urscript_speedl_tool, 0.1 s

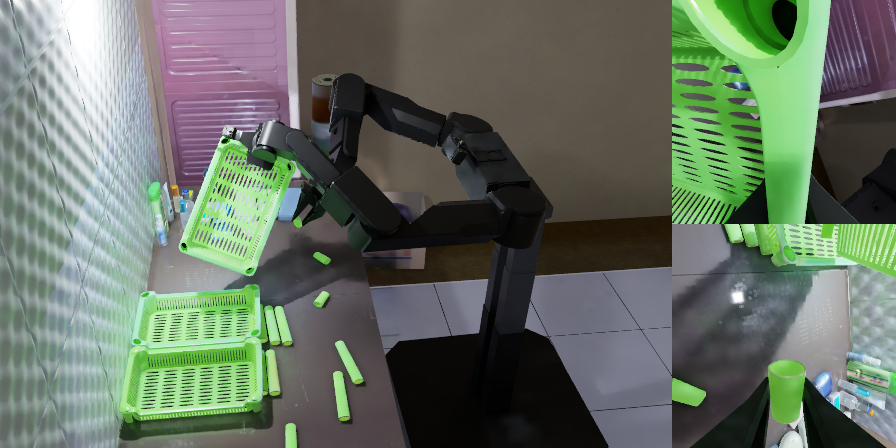R -100 1056 1558, -62 75 -23, -78 -62 8, 24. L -193 854 1553, -29 64 71, 30 -64 70, 12. Base. Camera 1223, 0 56 83, 100 0 0

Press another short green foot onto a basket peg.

speedl(in_tool([-0.036, 0.119, -0.097, -0.62, 0.26, 0.11]), a=5) # right
rq_move(255) # right
speedl(in_tool([0.000, 0.000, 0.000, 0.00, 0.00, 0.00]), a=5) # left
rq_move(255) # left
set_base([0.000, 0.000, 0.00])
